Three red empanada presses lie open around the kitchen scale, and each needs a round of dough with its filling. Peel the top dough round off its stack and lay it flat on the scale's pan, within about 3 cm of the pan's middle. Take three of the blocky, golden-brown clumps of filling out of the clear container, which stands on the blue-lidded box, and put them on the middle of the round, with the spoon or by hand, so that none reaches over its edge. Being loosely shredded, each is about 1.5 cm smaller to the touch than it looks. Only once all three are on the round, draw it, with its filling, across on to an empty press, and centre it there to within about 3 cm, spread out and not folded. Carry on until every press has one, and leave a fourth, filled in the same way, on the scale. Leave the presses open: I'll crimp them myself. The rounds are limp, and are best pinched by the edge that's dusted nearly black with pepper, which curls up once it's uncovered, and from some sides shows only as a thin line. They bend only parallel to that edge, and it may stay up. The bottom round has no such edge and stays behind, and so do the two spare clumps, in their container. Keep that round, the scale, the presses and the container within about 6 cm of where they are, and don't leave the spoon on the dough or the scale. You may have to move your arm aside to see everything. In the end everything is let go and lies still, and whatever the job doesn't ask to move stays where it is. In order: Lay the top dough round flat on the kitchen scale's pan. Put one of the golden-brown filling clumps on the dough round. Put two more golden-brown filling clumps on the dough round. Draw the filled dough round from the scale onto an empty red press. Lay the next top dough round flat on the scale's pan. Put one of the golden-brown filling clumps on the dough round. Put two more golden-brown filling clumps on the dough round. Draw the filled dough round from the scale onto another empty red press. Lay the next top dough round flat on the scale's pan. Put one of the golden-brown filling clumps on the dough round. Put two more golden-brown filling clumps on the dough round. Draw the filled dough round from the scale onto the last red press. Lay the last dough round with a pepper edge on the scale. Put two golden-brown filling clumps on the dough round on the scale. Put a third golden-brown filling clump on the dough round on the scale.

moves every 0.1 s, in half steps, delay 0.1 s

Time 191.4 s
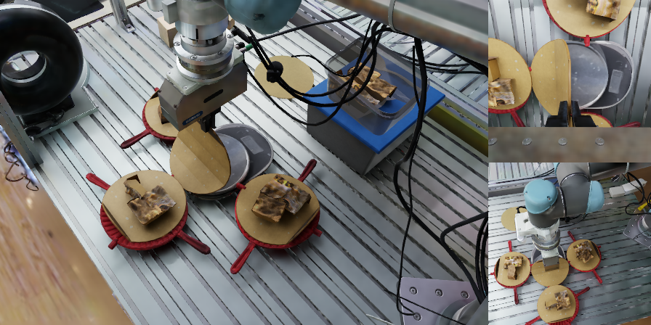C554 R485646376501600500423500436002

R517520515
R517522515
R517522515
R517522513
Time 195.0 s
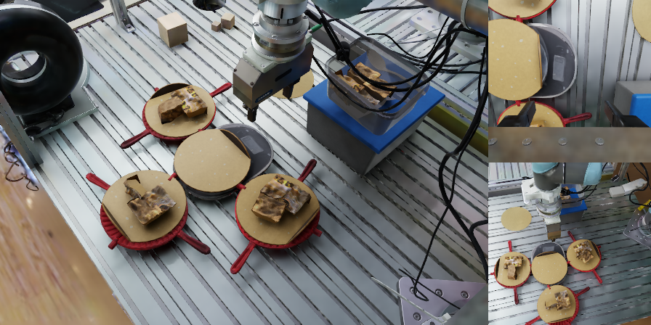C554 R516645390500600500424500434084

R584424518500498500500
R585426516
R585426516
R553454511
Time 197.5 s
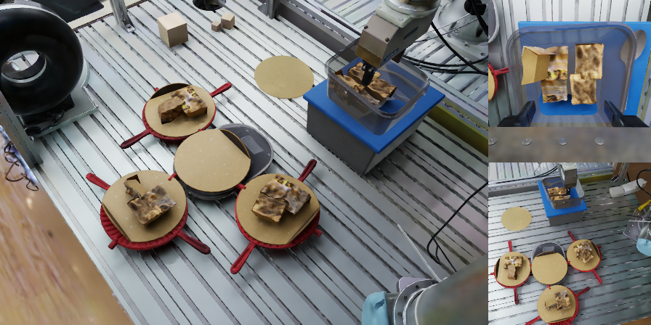C554 R565633400500600500426500433084

R500526500
R500516500
R500516500
R500516500
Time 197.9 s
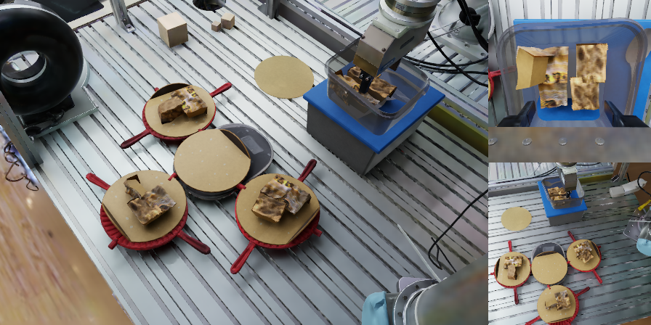C554 R565637400500600500426500433084

R500520500
R500518500
R500516500
R500516500
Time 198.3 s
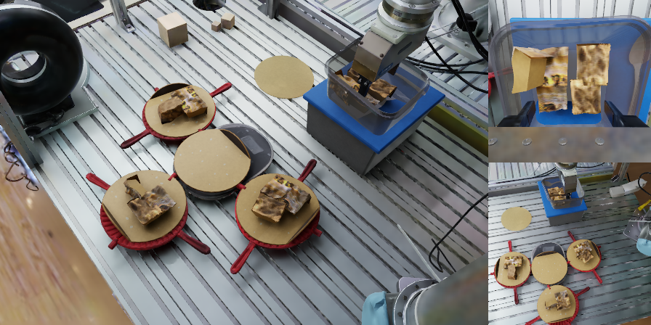C554 R565640400500600500426500433084

R500514500
R499514502
R499512502
R500510500
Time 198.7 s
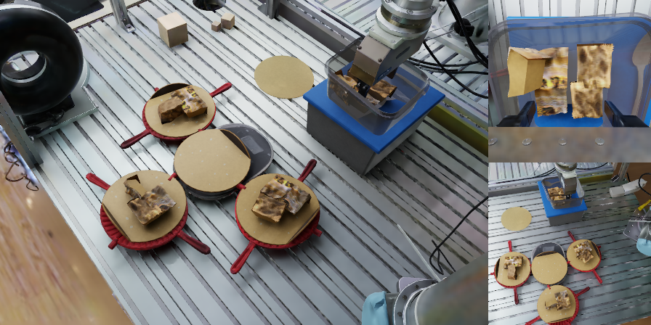C554 R565642400500600500426500433084

R500508500
R500508500
R500508500
R500508500
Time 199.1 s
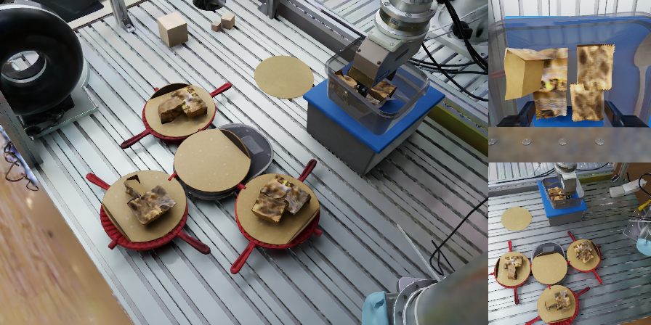C554 R565644400500600500426500433084

R500506500
R500506500
R500506500
R500506500
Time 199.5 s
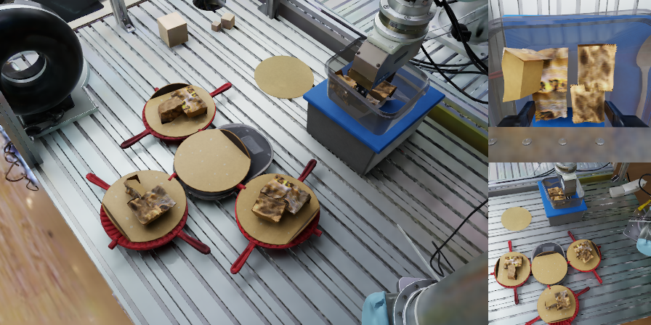C554 R565645400500600500426500433084

R500506500
R500508500
R499508502
R500508500
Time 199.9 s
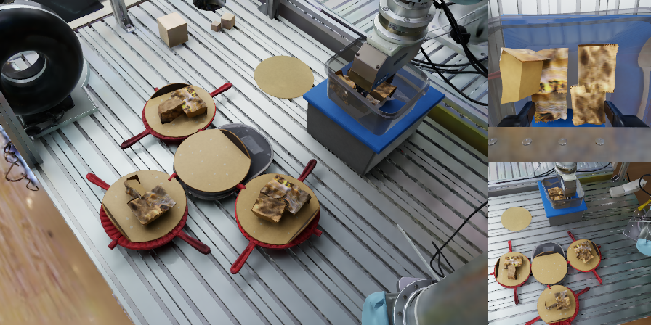C554 R565646400500600500426500433084

R500506500
R500504500
hold
hold
